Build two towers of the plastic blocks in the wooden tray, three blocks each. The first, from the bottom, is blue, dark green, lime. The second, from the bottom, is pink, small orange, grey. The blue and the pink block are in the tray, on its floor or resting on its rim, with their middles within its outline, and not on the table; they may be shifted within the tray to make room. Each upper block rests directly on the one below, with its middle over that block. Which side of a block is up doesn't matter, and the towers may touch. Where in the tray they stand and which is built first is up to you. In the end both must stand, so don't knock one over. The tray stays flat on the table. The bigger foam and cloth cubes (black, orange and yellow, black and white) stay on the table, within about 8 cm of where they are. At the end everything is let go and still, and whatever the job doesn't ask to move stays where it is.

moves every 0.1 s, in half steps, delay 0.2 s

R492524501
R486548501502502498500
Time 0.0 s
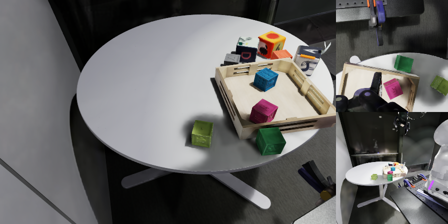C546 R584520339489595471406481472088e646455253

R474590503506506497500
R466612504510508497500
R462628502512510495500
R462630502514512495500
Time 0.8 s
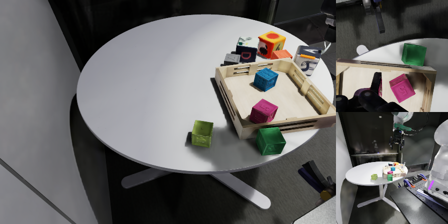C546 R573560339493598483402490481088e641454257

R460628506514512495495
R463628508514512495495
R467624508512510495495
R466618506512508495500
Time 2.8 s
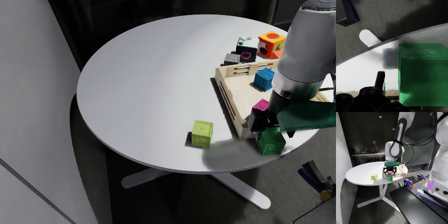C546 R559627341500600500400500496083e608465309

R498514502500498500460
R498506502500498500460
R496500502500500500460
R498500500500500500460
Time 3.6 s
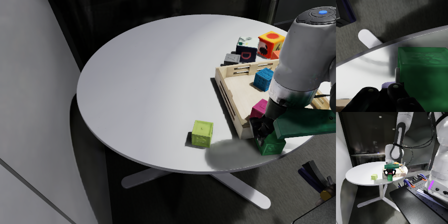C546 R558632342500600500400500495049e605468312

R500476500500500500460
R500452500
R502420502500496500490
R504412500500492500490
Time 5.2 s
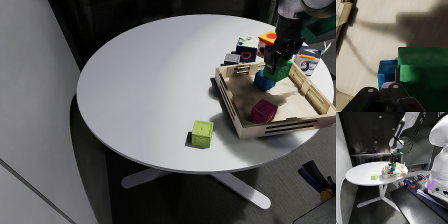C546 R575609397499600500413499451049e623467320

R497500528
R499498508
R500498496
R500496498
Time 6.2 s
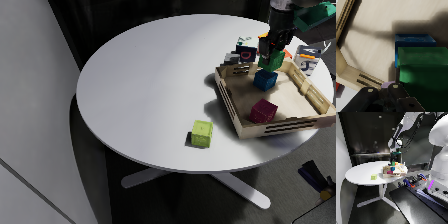C546 R575609406500600500416500447049e623472326

hold
R500520500
R498538502
R498546504
R499536506
R499514506
R498506502
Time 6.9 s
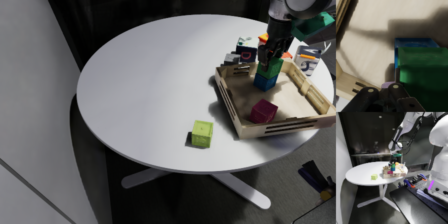C546 R575616406500600500416500446049e622474329

R498504502500498500528
R500506502500498500528
R498504502500500500528
R498504502500500500521
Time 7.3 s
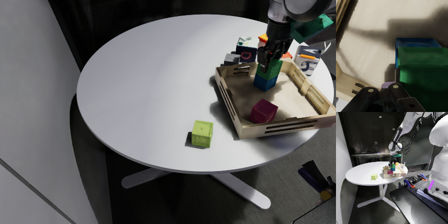C546 R575617407500600500416500446052e621475330

R500502502500500500512
hold
hold
hold
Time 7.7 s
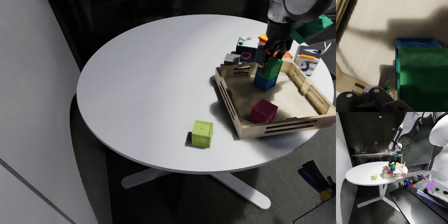C546 R575618407500600500416500446077e621475330

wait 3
R500474500
R500450500
R507424507
R513420513
R530446535498506500500
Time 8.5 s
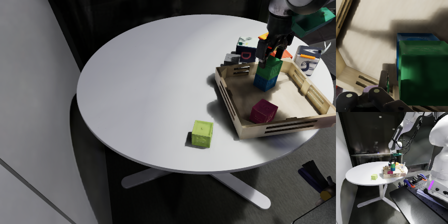C546 R575611408500600501416500446077e622473328

R540470552498508500500
R554506577498512500500
R560524590500516502500
R562538594500518500505
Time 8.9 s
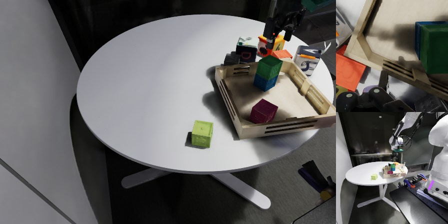C546 R582601417500600500413500450077e625472326

R558542588498516500505
R542534570498510500505
R532526557500506502500
R513510525
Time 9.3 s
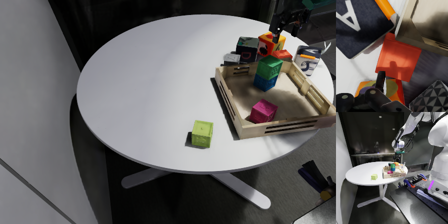C546 R596609435500600500408500461082e628482337

R500500504
R493496495
R498496496
hold
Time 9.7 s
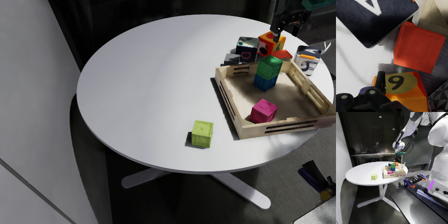C546 R598611441500600501407500463082e629487341

hold
hold
hold
hold
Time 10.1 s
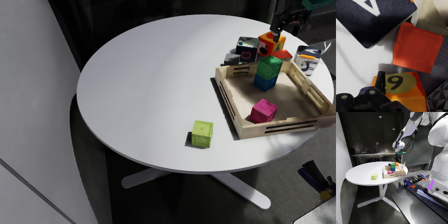C546 R598611441499600500407500463082e628487341

hold
R500520500
R500538500
R498558502
R498562504
R501552506
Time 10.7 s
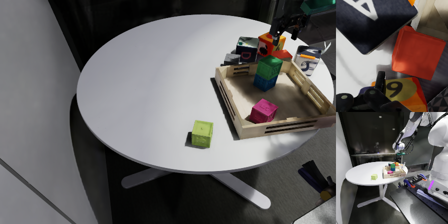C546 R598616440499600500407499463082e628488342

R501542506
R501530506
R498524504
R502516500500516498500
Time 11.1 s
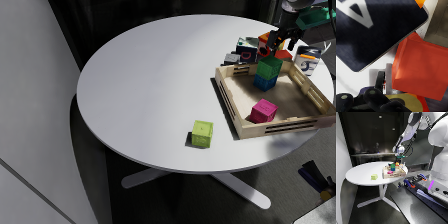C546 R598627440499600500407499463082e627494346

R503512494500530498500
R503510490500534500487
R503510486502534500487
R505506491502520500460
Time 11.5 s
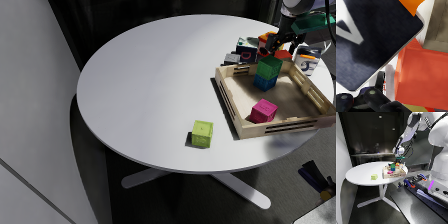C546 R599630439500600499403500477081e626496346

R500504496500504500460
R498504502500500500460
R500504500500500500460
R498506500500500500460
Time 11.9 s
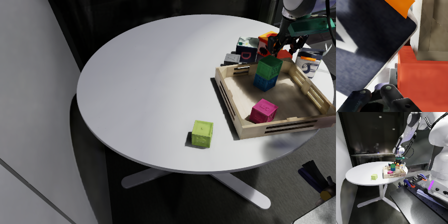C546 R600630438500600500401500489055e625494345

R500506500500500500460
R500506500500500500460
R500506500500500500460
R500506500
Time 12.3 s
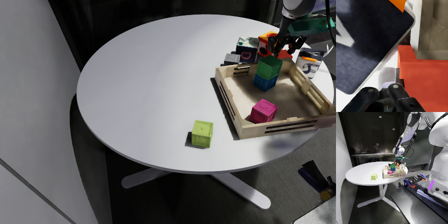C546 R600630438500600500401500489049e625494345

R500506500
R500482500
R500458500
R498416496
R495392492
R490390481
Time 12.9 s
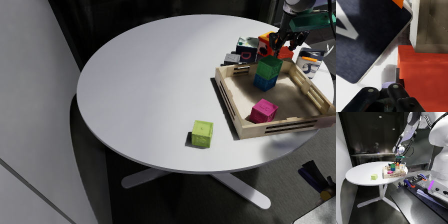C546 R600624438500600501401500489049e625491343

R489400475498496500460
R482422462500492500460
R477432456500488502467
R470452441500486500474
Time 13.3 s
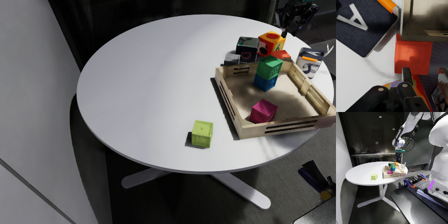C546 R597601434500600500401500486030e626478334

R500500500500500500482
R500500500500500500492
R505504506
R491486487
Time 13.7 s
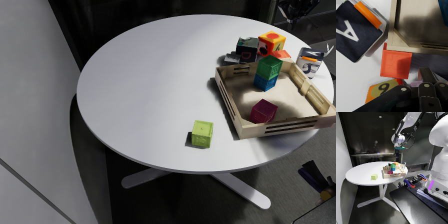C546 R594594428500600500402500481000e626471326

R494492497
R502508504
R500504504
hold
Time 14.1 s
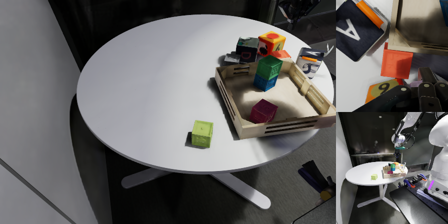C546 R594593427500600500402500480000e626471326

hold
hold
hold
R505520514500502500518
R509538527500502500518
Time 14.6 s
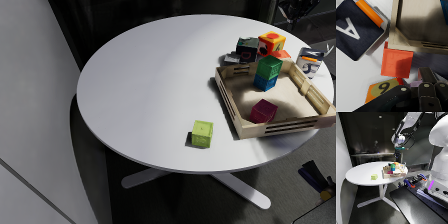C546 R594593427500600500402500480000e626472327

R513564547500504500540
R514574557500506500540
R513564551502506500540
R511550543502504498540
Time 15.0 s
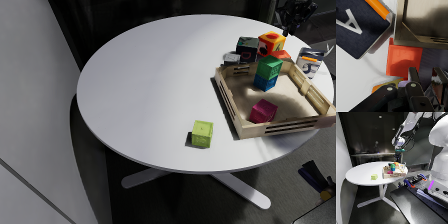C546 R596603433499600500402499483026e626478333

R504520520500502498540
R499504508500502500533
R500496500500500500524
R500498498500500500514
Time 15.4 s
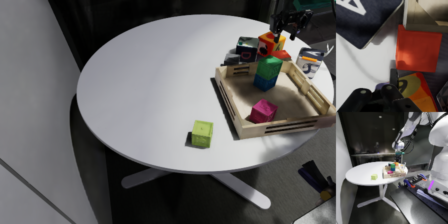C546 R598612440500600500401500485064e625486340

hold
hold
hold
hold
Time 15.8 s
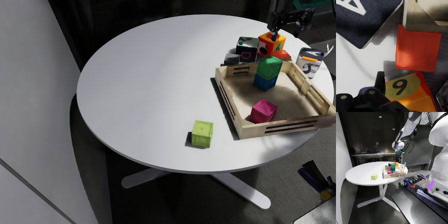C546 R598611440500600500401500485083e625487340

R500520500
R500542500
R498564502
R498570504
R499556506
R501546506
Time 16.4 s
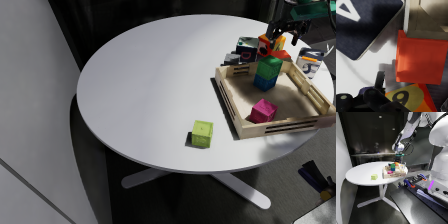C546 R598621439500600499401500485083e624490343

R501532506
R500528504
R500514504502500500460
R500506504502500500460
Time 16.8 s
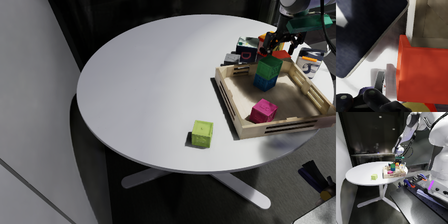C546 R598630440500600500401500485083e623496346

R500500502500500500460
R500500500500500498460
R500500500500500498460
R500502502500500500460
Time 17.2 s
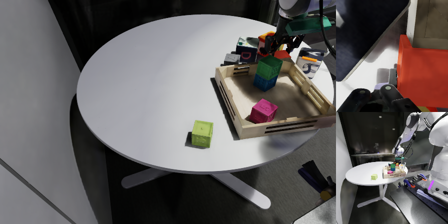C546 R598631440499600500401500485055e623497346

R500502502500500500460
R500502502500500500460
R500502502500500500460
hold
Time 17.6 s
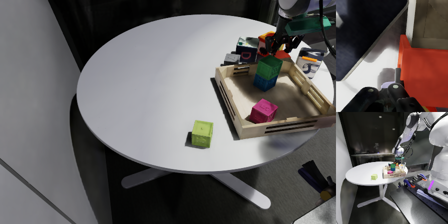C546 R598631440500600500401500486049e623497346

R500478502
R500454502
R499412494
R497388486498496500490
R490386477498492500490
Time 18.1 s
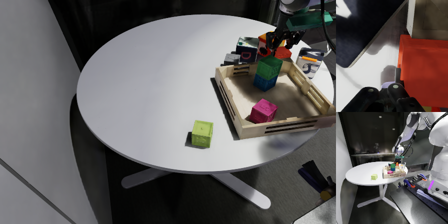C546 R598625441500600501401500486049e624493344

R487396471498490500490
R479418458498488502490
R477428450500486502490
R471448439500486500490
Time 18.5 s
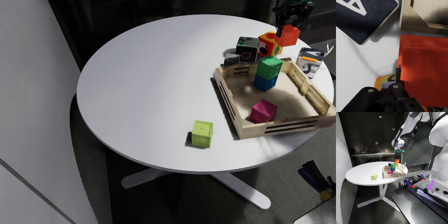C546 R596602437500600500402500479049e624480335

R466460429500486500490
R457482418500484500490
R454494410500482500490
R449514397500478500490
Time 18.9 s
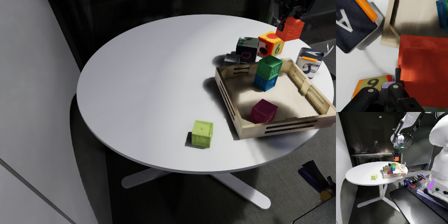C546 R589592425500600500405500468049e624471325

R444520389500476500490
R444524385502476500490
R444522387502476500490
R446524387500478502490
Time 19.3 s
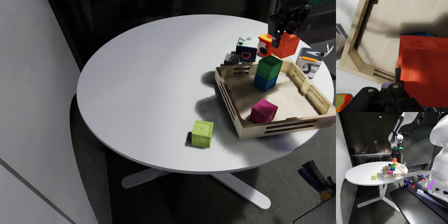C546 R577595403500600499412500453049e622464315

R444528389500480502490
R451532403500484500490
R459534416502488500490
R474534446502494500490
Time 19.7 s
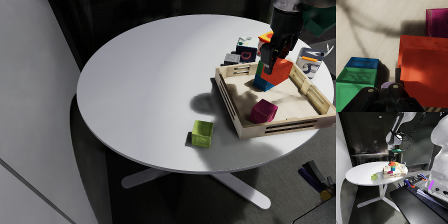C546 R565601380500600499421499439049e620461308

R486536467502496500490
R497522488
R500506498
R502494500
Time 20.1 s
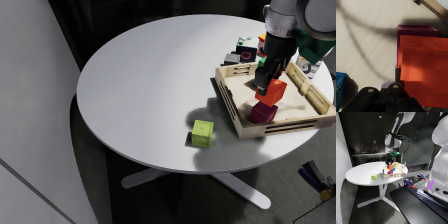C546 R559608370500600500424500434049e617461307

R502496498
R502498496
R502498496
hold
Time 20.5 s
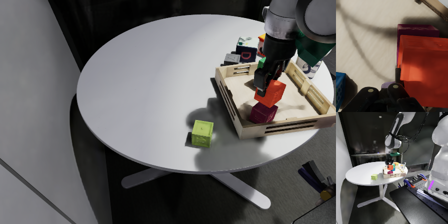C546 R559608370500600500425500434049e617462308

hold
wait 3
R500518500
R500538500
R500544502
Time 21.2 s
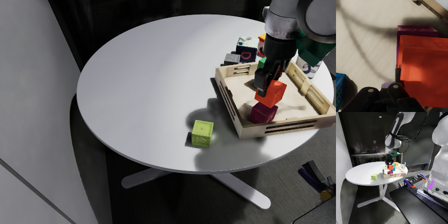C546 R560608369500600500424500435049e616462308

R498536504
R498514504
R496506502
R498504502500498500529
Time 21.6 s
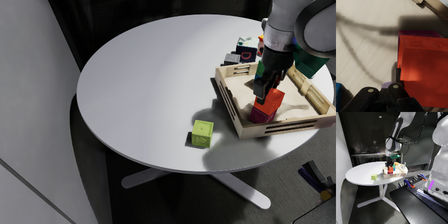C546 R560616369500600500424500435049e615465312

R498504502500498500529
R498504502500500502529
R498502502500500502521
R498502502500500500512
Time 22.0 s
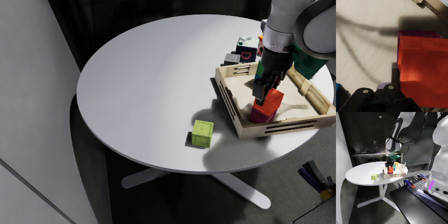C546 R560616369500600500425500434060e614465313

hold
hold
hold
hold
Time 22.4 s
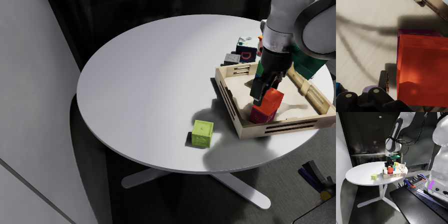C546 R559616369500600500425500434077e614465313

hold
R500478500
R500454500
R499434512
R499434524
R494454559498516502500
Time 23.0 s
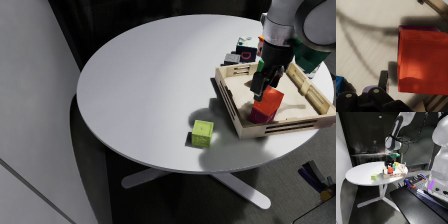C546 R559610370500600501425501434077e616463311

R491470585498530502500
R488490610498544500500
R485502620498556498500
R481510625498562498500
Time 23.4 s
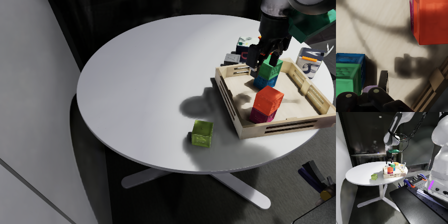C546 R559601384499600501415500448077e617463311

R481512623500566500500
R481516623500566500500
R483518621500566500500
R482522615498556500505
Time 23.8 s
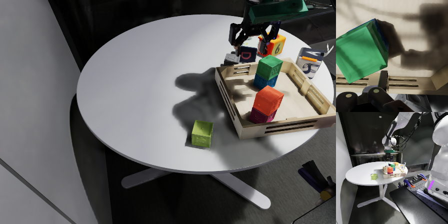C546 R556603411500600501400500495077e611475325

R483526604498544500505
R488532574498530500500
R489536549500518500500
R492520519500510500500
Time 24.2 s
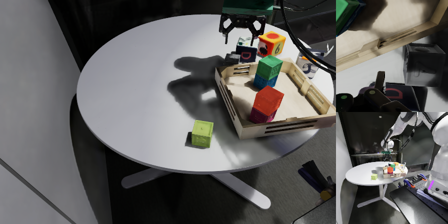C546 R554609434500600500406500533082e605491337

R495502507
R496492498
R498494498
hold
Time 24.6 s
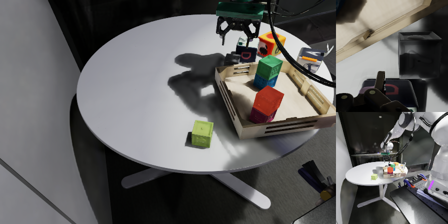C546 R553613438500600500408500539082e603499341

hold
hold
hold
hold
